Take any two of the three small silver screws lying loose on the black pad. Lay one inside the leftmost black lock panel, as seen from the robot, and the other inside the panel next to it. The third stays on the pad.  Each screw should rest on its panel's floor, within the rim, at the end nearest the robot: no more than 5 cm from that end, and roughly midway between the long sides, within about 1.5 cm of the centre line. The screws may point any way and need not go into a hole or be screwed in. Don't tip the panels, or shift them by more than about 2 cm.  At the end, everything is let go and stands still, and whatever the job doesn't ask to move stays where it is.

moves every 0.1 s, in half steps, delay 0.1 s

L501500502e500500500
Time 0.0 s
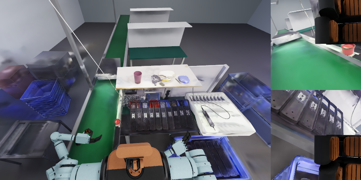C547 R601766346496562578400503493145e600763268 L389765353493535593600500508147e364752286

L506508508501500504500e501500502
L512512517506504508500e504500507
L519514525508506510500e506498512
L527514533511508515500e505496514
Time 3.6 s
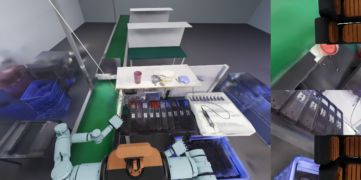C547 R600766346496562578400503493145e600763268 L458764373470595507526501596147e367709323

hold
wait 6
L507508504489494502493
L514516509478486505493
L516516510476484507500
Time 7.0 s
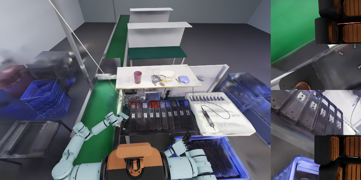C547 R600766346496562578400503493145e600763268 L468776380465575444488556582139e402718330

L500506500
L500506500
L500504500
L498504500
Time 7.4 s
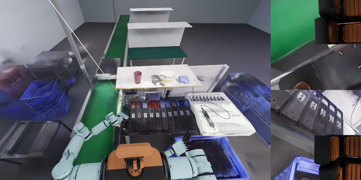C547 R600766346496562578400503493145e600763268 L468777380465575444488556582139e402718330

L500506500
L500506500
hold
hold
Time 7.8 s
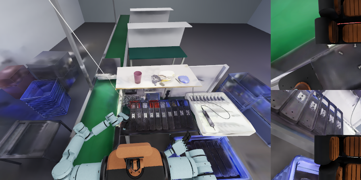C547 R600766346496562578400503493145e600763268 L468778380465575444488556582139e402719330

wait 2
L500508500
L500516500
L500518500
L500516500
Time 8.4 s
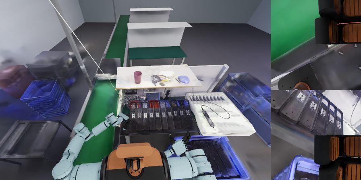C547 R600766346496562578400503493145e600763268 L468780380465575444488556582139e402720329

L500516498
L500514500
L500512500
L500506500
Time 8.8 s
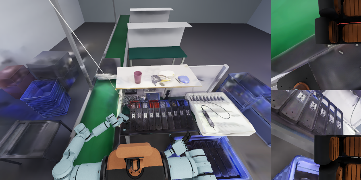C547 R600766346496562578400503493145e600763268 L468783380465575444488556582139e402721329

L502506499
L502508499
L502508499
L502508499
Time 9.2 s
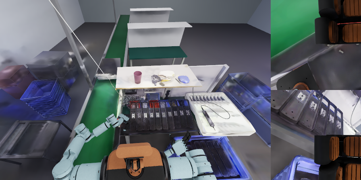C547 R600766346496562578400503493145e600763268 L469785380465575444488556582139e403722328

L502508499
L502506500e503492503
L500504500e503490505
L500504500
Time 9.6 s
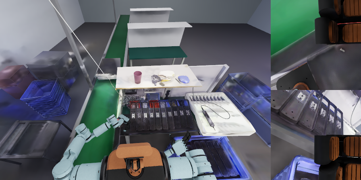C547 R600766346496562578400503493145e600763268 L469787379464575444488556582139e403722328

L500504500
L500504500
L502504500
L502504499
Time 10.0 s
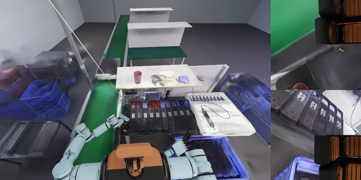C547 R600766346496562578400503493145e600763268 L469787380465575444488556582139e403722328

L500504498
L500504500
L502504500
L500506498
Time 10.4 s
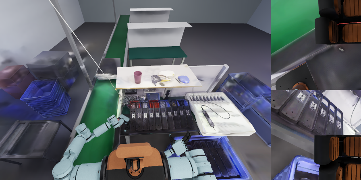C547 R600766346496562578400503493145e600763268 L470788379465575444488556582139e404722328

L500506498
hold
hold
hold
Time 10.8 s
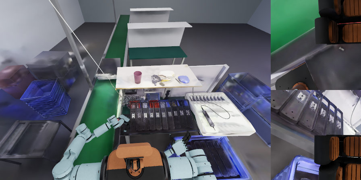C547 R600766346496562578400503493145e600763268 L470789379465575444488556582139e404723328

hold
hold
L500502500
L500504500
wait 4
L500502500
L500504500
hold
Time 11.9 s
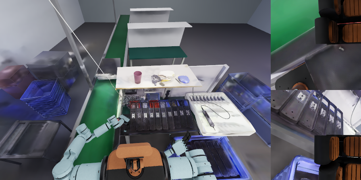C547 R600766346496562578400503493145e600763268 L470789379465575444488556582139e404723328

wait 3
L500502500
L500504500
hold
hold
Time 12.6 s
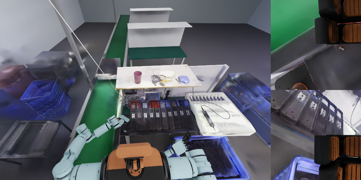C547 R600766346496562578400503493145e600763268 L470790379465575444488556582138e404723328

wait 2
L500498500
L500496500
L494498490
L488500481
L495498476500492500500
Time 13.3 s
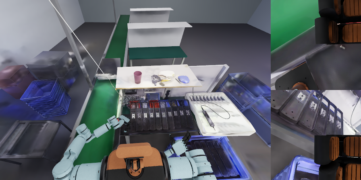C547 R600766346496562578400503493145e600763268 L470790378465575444489556582138e404723328

L502500474500482502500
L505500481500486502500
L506498481500488500500
L506498475500484500500
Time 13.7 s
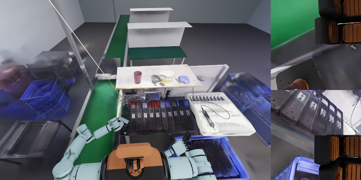C547 R600766346496562578400503493145e600763268 L469790372472575440478556580141e405725327

L505500481500488500500e513520489
L506500481500488500500e517522488
L510502476498482500500
L508500481500488500500
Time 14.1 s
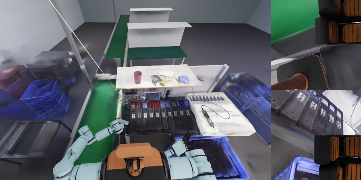C547 R600766346496562578400503493145e600763268 L471790368480575437468556577141e408728325

L508498481500488500500
L509500478500482500500
L508500483500488500500
L508500481500488500500
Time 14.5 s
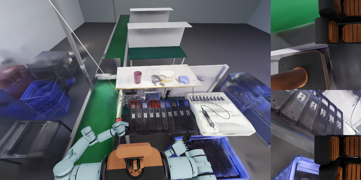C547 R600766346496562578400503493145e600763268 L472790364486575435461556573141e412729324

L509500478500480500500
L508500483500488500500
L510500484500488500500
L512500476500480500500
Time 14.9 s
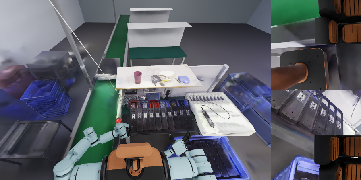C547 R600766346496562578400503493145e600763268 L474790360494575434452556568140e417730322

L508500481500488500500
L510500484498490500500
L513498480498482500500
L509498486500488500500
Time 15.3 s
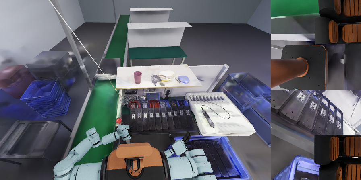C547 R600766346496562578400503493145e600763268 L476790356503575434444556561141e422731320

L507500487500490500500
L510500484500484500500
L510500484500486502500
L510500484500488502500
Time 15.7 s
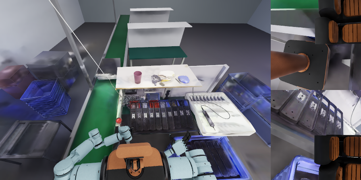C547 R600766346496562578400503493145e600763268 L478790353509575434438556556141e427731318

L509500486500488500500
L509500488500490500500
L509500490498490500500
L504496499
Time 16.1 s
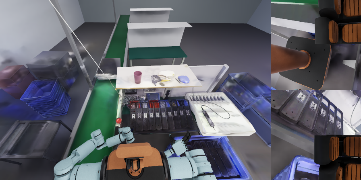C547 R600766346496562578400503493145e600763268 L480790350515575435434556550141e431730317

L499492504
L499484506
L498476508
L498472508
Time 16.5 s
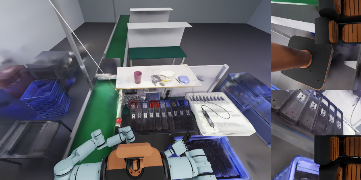C547 R600766346496562578400503493145e600763268 L480788351515574435433556549139e432729317

L499482506
L500494502
hold
hold
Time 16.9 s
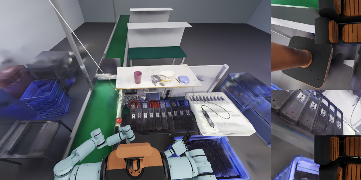C547 R600766346496562578400503493145e600763268 L480785351515574435434557549139e430728318

hold
L495502505509512498460
L490504508517524496460
L486506507519526496460
L486508507519524496460
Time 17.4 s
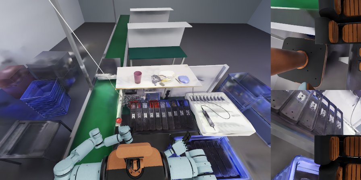C547 R600766346496562578400503493145e600763268 L479785353508580441443552563067e424730319

L486508507519524496465
L486508507519526496475
L486508507519526496500
L484506507519526496500
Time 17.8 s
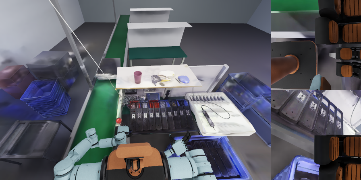C547 R600766346496562578400503493145e600763268 L476786354501588453459543580026e412733320

L484506507519524496500
L486508507519524496500
L486508507519526496500
L484508509519526496500
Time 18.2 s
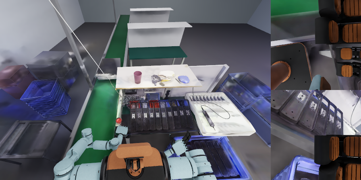C547 R600766346496562578400503493145e600763268 L474788355497594467478532592026e401734321

L484508507517524498500
L484508507517524498500
L484508509519524496500
L484508507519524496500
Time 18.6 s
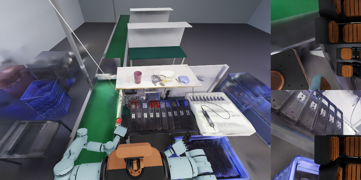C547 R600766346496562578400503493145e600763268 L472789357495598482497518598027e389733320

L484508507519526496500
L484508509519524498500
L484508507519524498500
L484508507521526497500
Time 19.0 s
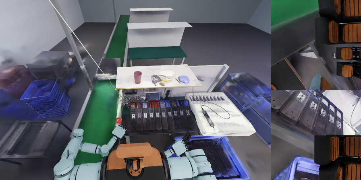C547 R600766346496562578400503493145e600763268 L470790359498600498517503599027e379731318

L482510508521526499500
L482512508519524498500
L484510509519524498500
L484510507519524498500
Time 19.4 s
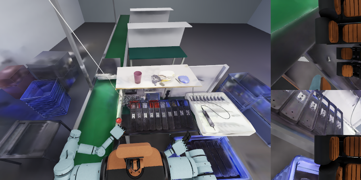C547 R600766346496562578400503493145e600763268 L467791361502599513536487592027e373730316

L490504506513512499500
L499506506
L504508507
L504508507
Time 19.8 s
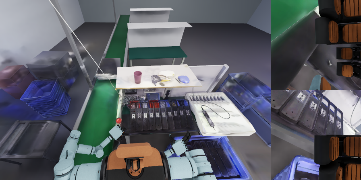C547 R600766346496562578400503493145e600763268 L465793362503598518540482590027e372731315

L504506507
L504504507
L504504507
L503504507
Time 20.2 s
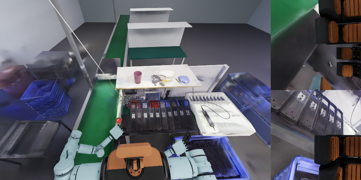C547 R600766346496562578400503493145e600763268 L466794364503598518540482590027e374731315

L503504505
L503504503
L503502503
L501502504
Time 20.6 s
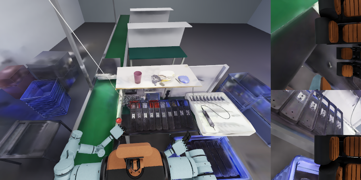C547 R600766346496562578400503493145e600763268 L467795365502598518540482590027e375732316

L501502504
L503502503
L503502503
L501502502
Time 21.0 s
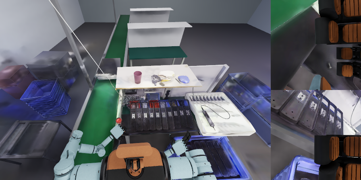C547 R600766346496562578400503493145e600763268 L467796365503598518540482590027e376732316

L501502502
L503502503
L503502505
L501504504
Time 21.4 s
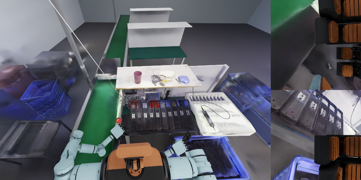C547 R600766346496562578400503493145e600763268 L467796366503598518540482590027e376733316

L501504502
hold
hold
hold
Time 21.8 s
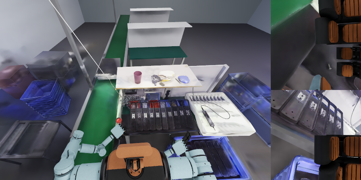C547 R600766346496562578400503493145e600763268 L468797366503598518540482590027e378733316

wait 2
L508504510
L514508518
L516510518
L511506513
L512508511
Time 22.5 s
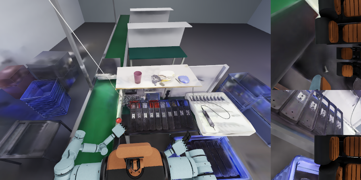C547 R600766346496562578400503493145e600763268 L471798370503598518540482590027e381734317

L515514516
L513512513
L506512508
L505516505
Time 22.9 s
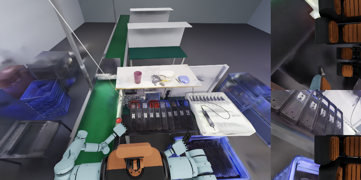C547 R600766346496562578400503493145e600763268 L473801373503598518540482590027e384736317

L504512507
L504502511
L501500513500486500500
L500500510500472500500
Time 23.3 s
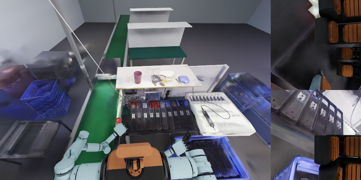C547 R600766346496562578400503493145e600763268 L473802376501598520536481591027e388738316

L503500507498468500500
L503500505499468498500
L501500506499470498500
L501500506498470500500
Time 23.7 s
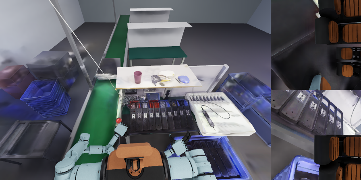C547 R600766346496562578400503493145e600763268 L473803377496598519513482597027e393743312

L501500506498468500500
L501502504499468498500
L501500506499468498500
L501500506499470498500
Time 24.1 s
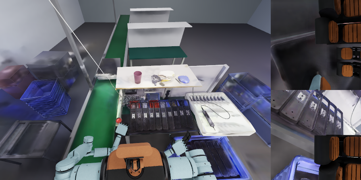C547 R600766346496562578400503493145e600763268 L473802379492598517489482598027e403748307

L499500506500470498500
L499502504500468500500
L499502504498468500500
L497500503498470500500
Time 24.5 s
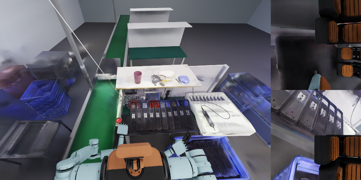C547 R600766346496562578400503493145e600763268 L472802381489598514465483592027e416749303

L500500502500482500500
L505496497
L505492495
L503484497
